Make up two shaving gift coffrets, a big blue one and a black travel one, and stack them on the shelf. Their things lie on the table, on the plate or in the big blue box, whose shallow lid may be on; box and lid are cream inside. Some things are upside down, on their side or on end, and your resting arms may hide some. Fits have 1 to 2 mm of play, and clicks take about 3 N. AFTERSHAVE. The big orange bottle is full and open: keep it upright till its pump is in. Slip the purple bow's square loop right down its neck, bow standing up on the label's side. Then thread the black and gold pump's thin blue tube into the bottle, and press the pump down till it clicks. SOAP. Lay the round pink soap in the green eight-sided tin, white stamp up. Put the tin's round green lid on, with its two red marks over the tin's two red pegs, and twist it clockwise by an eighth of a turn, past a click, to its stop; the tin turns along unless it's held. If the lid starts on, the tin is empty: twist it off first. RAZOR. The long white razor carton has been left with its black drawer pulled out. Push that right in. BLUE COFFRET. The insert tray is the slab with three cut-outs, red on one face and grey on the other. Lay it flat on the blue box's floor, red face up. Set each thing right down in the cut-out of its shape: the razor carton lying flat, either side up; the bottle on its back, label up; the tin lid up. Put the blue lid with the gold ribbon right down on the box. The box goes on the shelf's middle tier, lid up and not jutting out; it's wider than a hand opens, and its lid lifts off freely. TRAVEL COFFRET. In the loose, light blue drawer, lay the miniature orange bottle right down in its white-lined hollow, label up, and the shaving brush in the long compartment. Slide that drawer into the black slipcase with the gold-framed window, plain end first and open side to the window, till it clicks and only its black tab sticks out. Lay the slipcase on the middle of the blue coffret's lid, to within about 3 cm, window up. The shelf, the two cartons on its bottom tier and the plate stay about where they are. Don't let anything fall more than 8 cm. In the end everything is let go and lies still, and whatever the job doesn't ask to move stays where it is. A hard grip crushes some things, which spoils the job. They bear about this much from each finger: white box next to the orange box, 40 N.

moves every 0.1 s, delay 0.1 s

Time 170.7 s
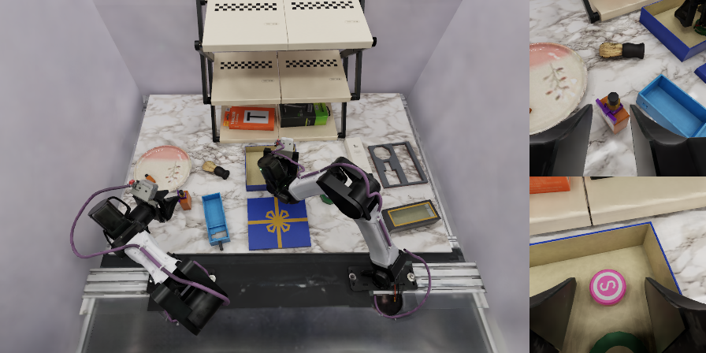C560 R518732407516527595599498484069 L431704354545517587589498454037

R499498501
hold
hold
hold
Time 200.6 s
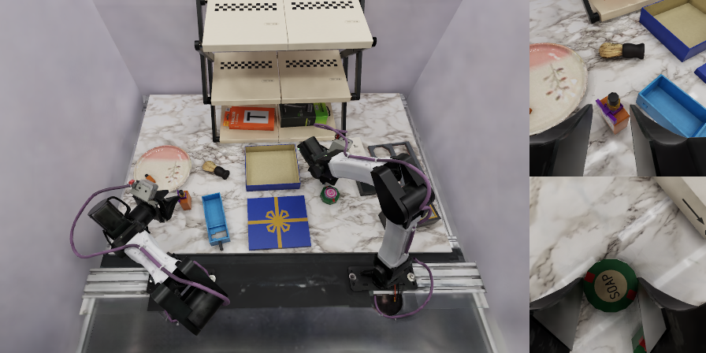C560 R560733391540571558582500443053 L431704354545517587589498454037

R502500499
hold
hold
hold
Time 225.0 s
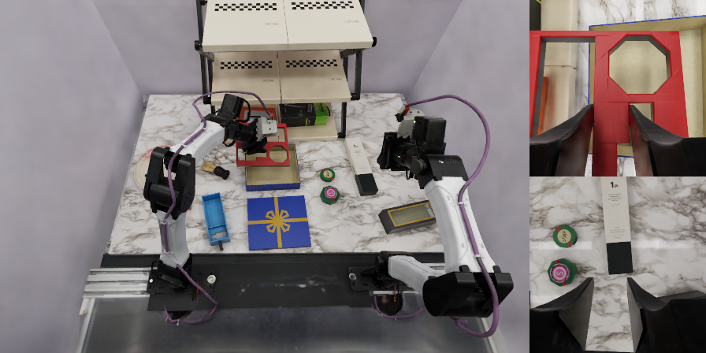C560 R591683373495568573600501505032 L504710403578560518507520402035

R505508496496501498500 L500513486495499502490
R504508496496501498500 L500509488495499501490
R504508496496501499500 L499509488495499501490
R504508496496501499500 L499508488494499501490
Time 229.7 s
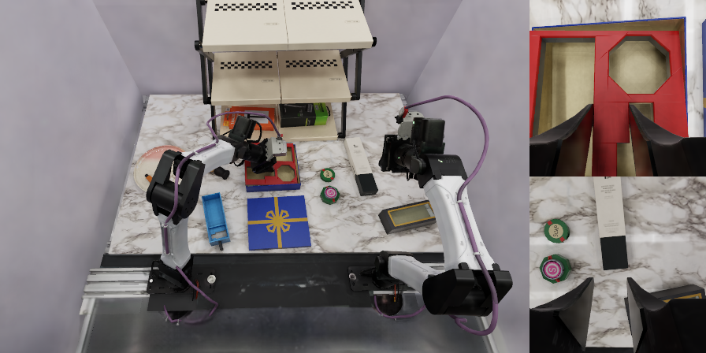C560 R592685372498571570600499504032 L511723392578561514507514401035

L508499501
L508501500
L507502500
L508501499
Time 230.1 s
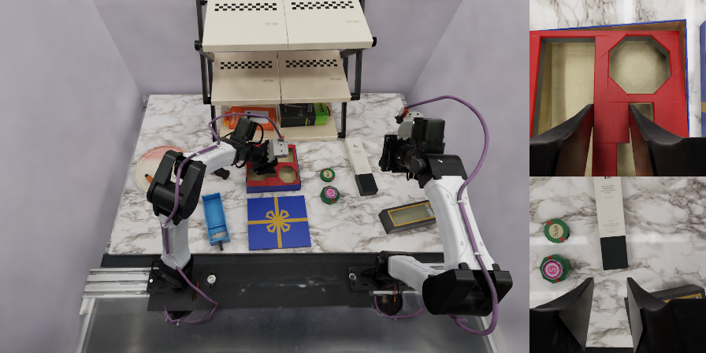C560 R592685372498571570600499504032 L512723391578561514506514401035

L509500498501501498490
L510500497500501497490
L508502500499501496490
L506504502498501494490
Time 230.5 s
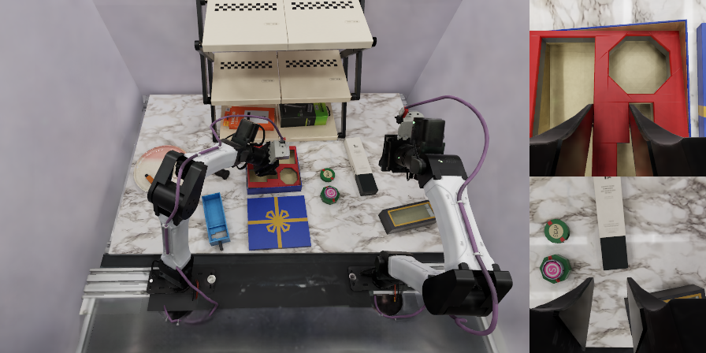C560 R592685372498571570600499504032 L513724390578561514507514401035

L505503502498501494490
L504506503496502493490
L504509504494502492490
L504510504495502493490
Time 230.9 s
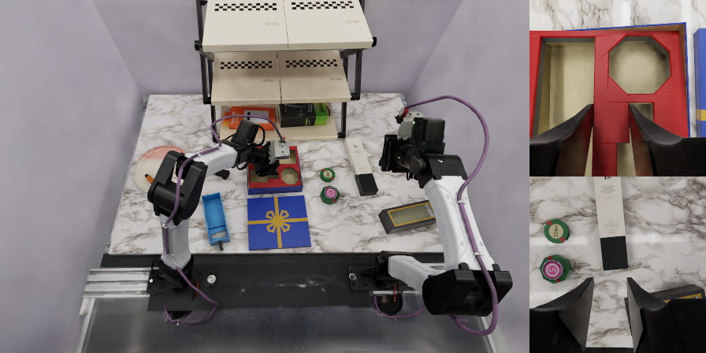C560 R592685372498571570600499504032 L514723390580559513507513401035

L503514505494502492490
L504515505493502492490
L503516505492502491490
L503517504492502491490
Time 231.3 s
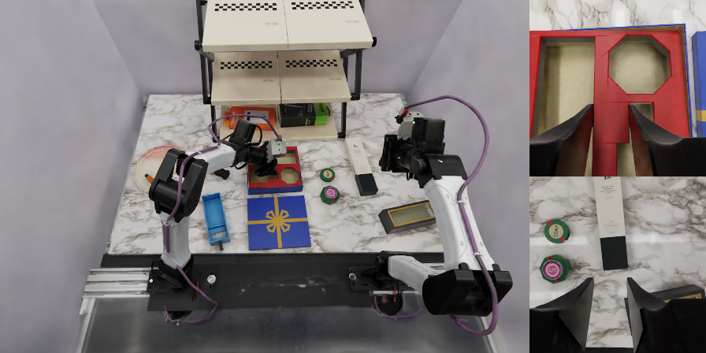C560 R592685372498571570600499504032 L514725390583555510507507401035

L503513504494502492490
L503512504496501494490
L503512505497501495490
L502515505498501497490
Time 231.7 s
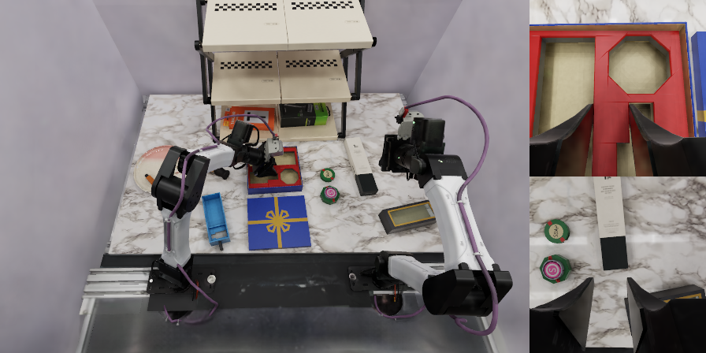C560 R592685372498571570600499504032 L513727391586551507507502400035

L501517504498501497490
L501518503498501498490
L502518502498501498490
L503518500498501498490
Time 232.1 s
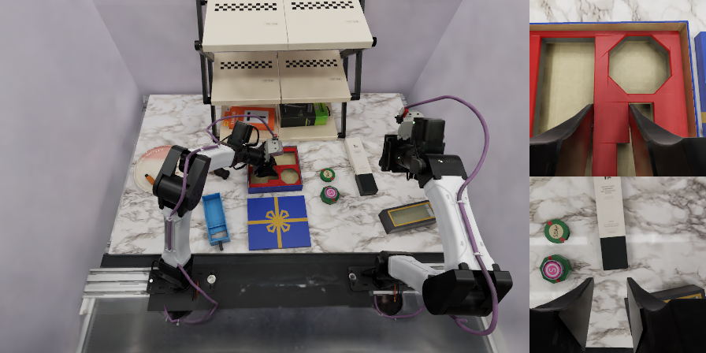C560 R592685372498571570600499504032 L514728391586550507507502400035

L502518500497501498490
L502516499497501499490
L502514500497502499490
L502513500498502499490
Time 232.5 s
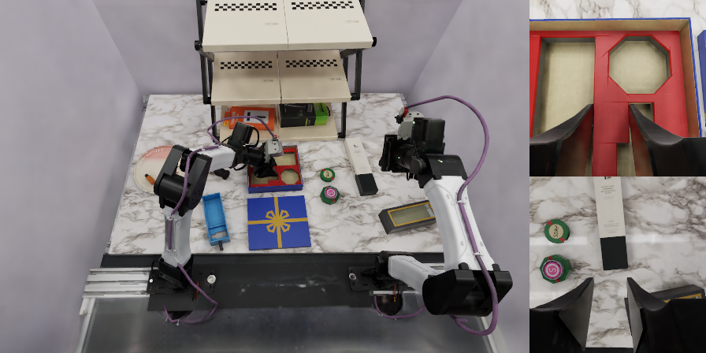C560 R592685372498571570600499504032 L514729391586550507508502400035

L502513500498502499490
L502512500498502499490
L502510500
L501505501
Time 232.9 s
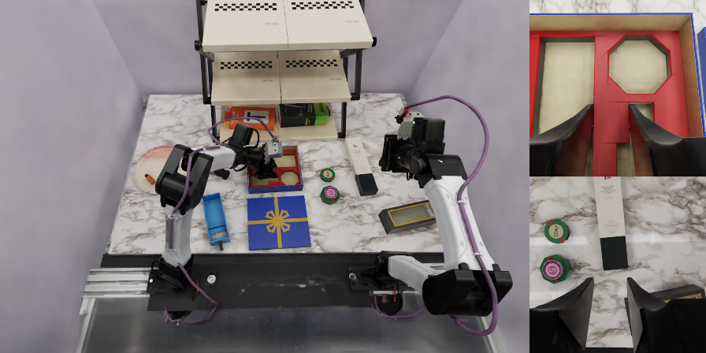C560 R592685372498571570600499504032 L514731391587550506507500400035

L501504501
L501504501
L500500500
L500500500
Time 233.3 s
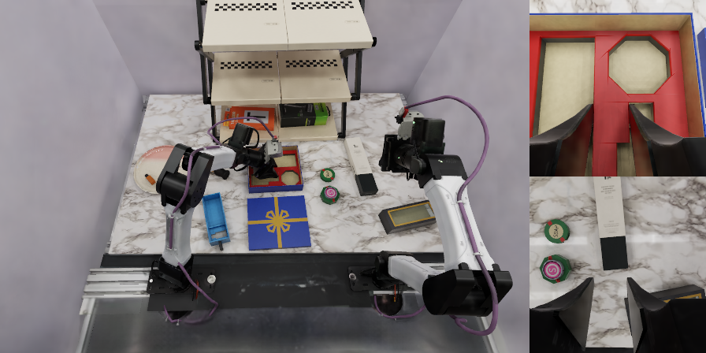C560 R592685372498571570600499504032 L514732391587549505506500400035

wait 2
L503500498
L505499495500501500490
L508499492500502500490
L510498490
L510498490500502500490
L510498489
L506498492
L503499494
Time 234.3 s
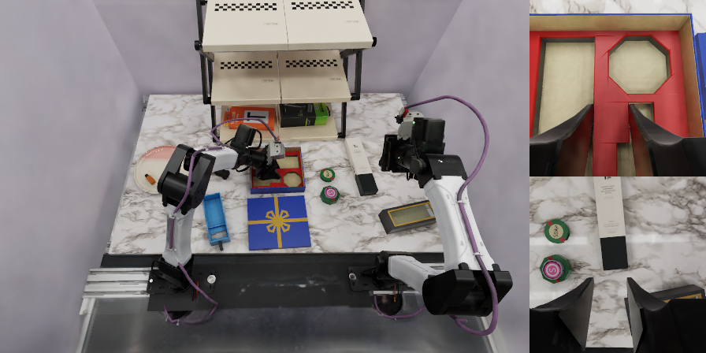C560 R592685372498571570600499504032 L517731390587549503504500400035

L501499496
L501498496
L502498496
L502499496
L501498496
L501498496
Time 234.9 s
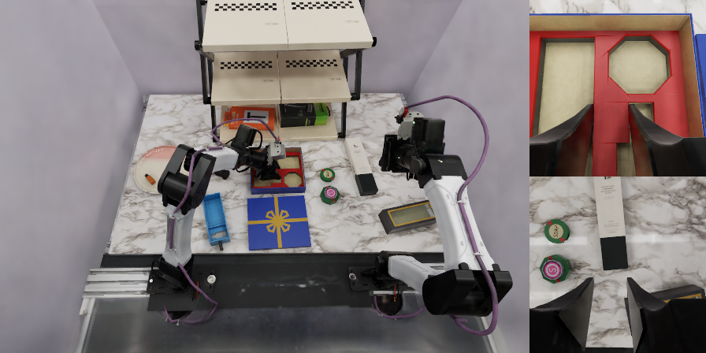C560 R592685372498571570600499504032 L517731389587548503504500400035

L501498496
L500498496
L500498497
L499498498
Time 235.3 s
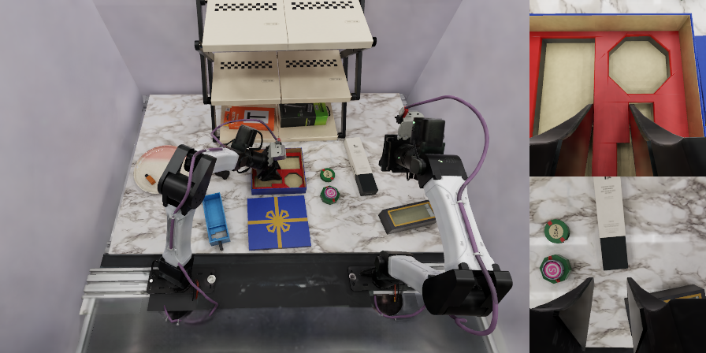C560 R592685372498571570600499504032 L518731389588548503504500400035

L498498500
L497498501
L497499501
L497499501
L498499501
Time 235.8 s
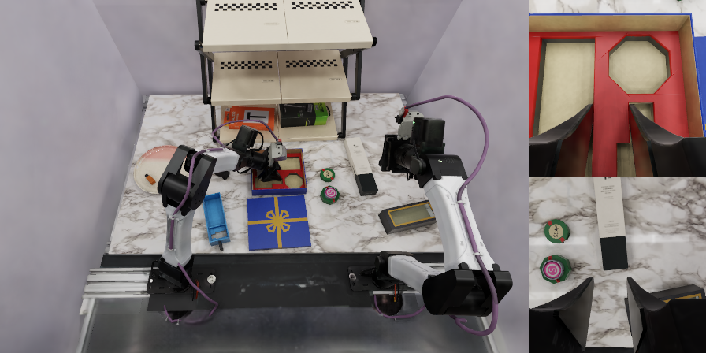C560 R592685372498571570600499504032 L518731388587548503504500400035

L498499502
L498500502
L499500502
R499502507499499499540 L499500502500500500514
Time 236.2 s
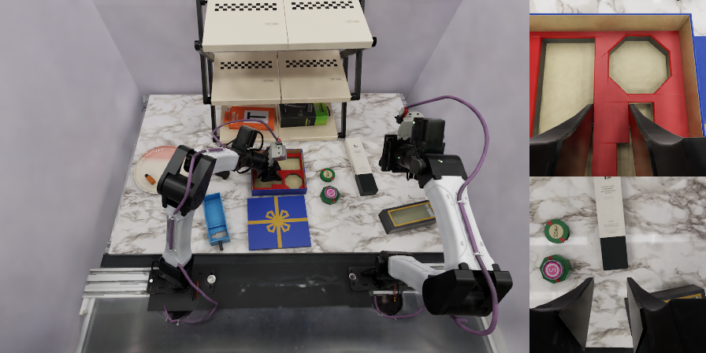C560 R592685372498571570600499504032 L517731388587549503504500400035

R497504515498498499540 L500500501500501500507
R496513533495497499539 L500500500500501500506
R495521549492496499513 L502498502
R495527559491495498508 L500496501
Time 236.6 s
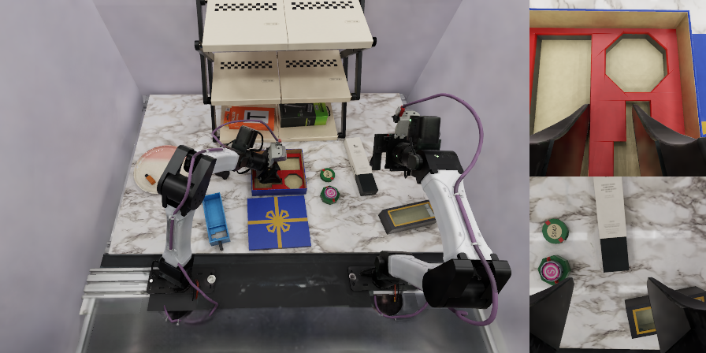C560 R592689375497575566600499504078 L517732387587550502504498400042

R494529561493494498500 L498495500
R494533557494494498500 L496491499
R494536555494494498500 L494486497500501499500
R495534548495495498500 L491481498
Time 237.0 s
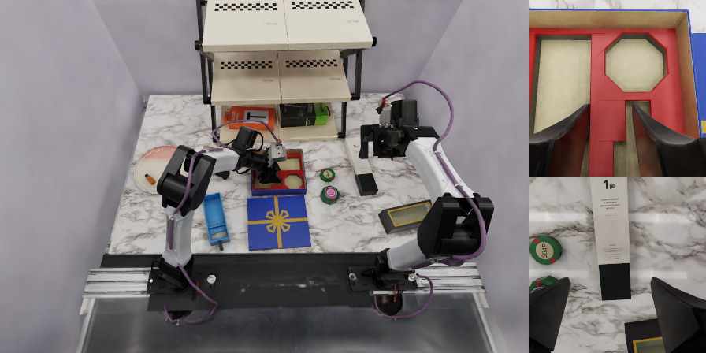C560 R591703391496583555600500508082 L517731387587550502504498400042

R496531542496495499500 L489477499
R496523532499496499500 L490476501502501498500
R497516527501497499500 L493477503503501497500
R496513520502497499500 L497481503503502497500
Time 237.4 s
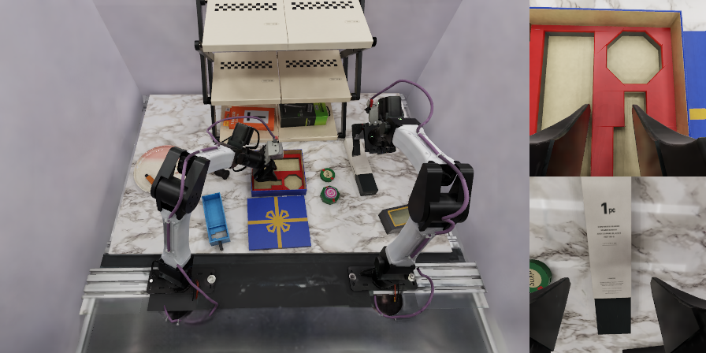C560 R590715401496587549599499510082 L513727386586551503505497400042

R496512515501497499500 L500485504503502497500
R496509511 L501488504503502497500
R497508507 L503488505503502496500
R498506505 L503487506504502496500
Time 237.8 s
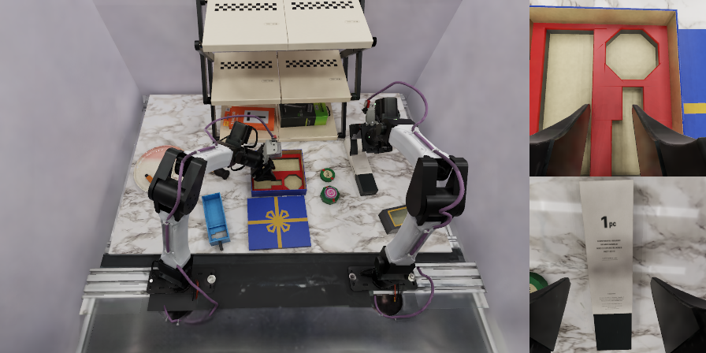C560 R590718404495587550599499511082 L512726386585552503505497400042

R498505503 L503487506504502496500
R498506501498498500500 L503487506504502496500
R498507500497498500500 L503488505503502496500
R498507500497498499500 L503490503502501497500
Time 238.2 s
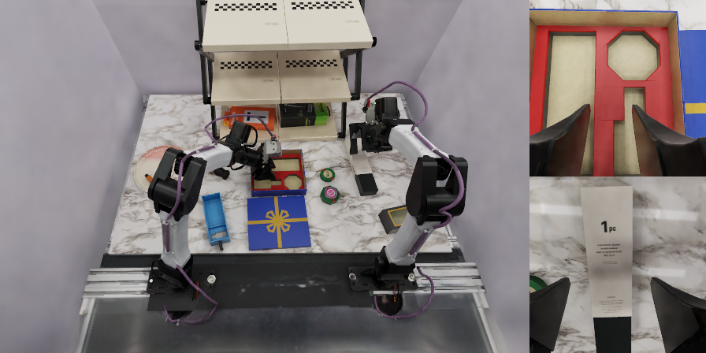C560 R590718405495586551599499511082 L512725387586551503504498400042

R498505500497498500500 L503493501
R498501501 L502497500
R499497501
R499495502
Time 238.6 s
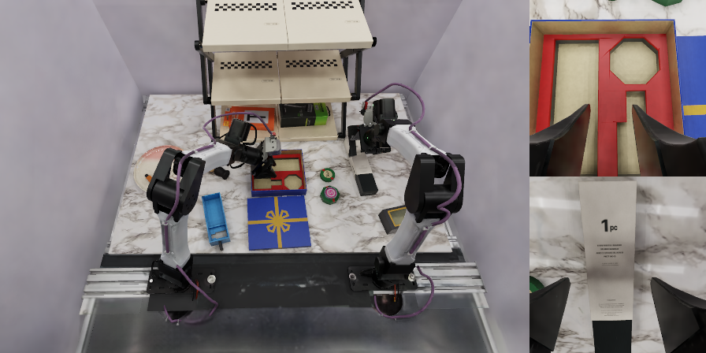C560 R589721405495587549599499512082 L513723387587549503503500400042

R499496501
hold
hold
hold
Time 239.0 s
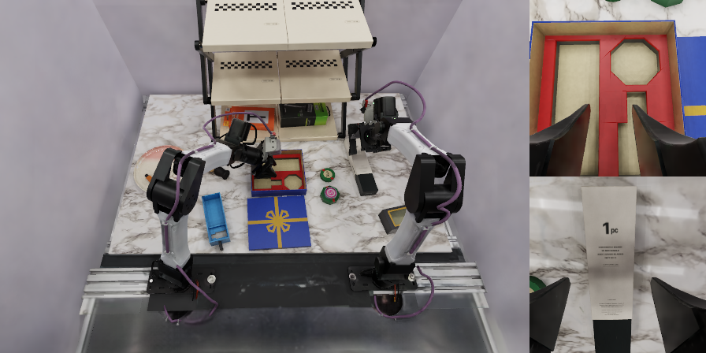C560 R589720405495587549599499513082 L513722387587549503503500400042

hold
hold
hold
L499502500
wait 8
R500504505502500500500
R500507511504501500500
R500517511504501500500
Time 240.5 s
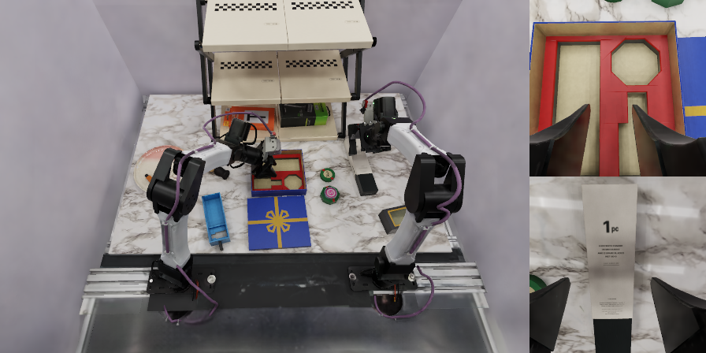C560 R589720405494587549599499513082 L513722387587548503503500400042

R499526510502501500500
R499529505
R499531499498500499500
R500524496
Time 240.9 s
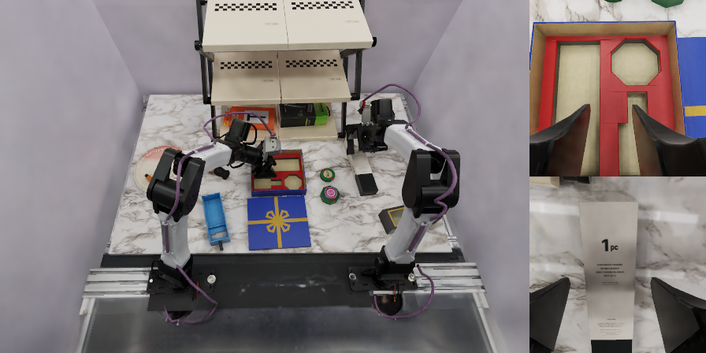C560 R589725409494586550599499513082 L513722387587548503503500400042

R501517496498501500500
R501511496
R501509495
R501509495
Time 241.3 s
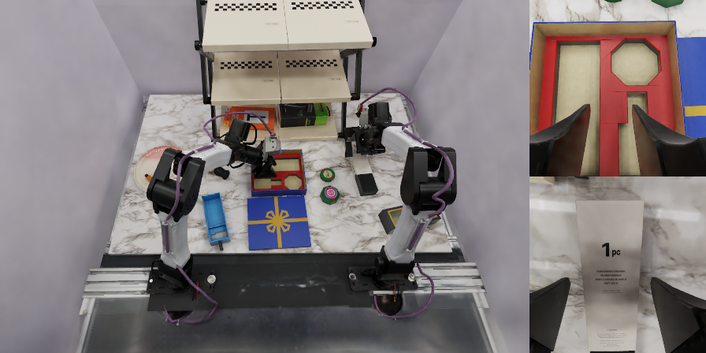C560 R588729409494587549599499513082 L513722387587548503503500400042

R502508495
R502508495
R502508495
R502508495
R501506496
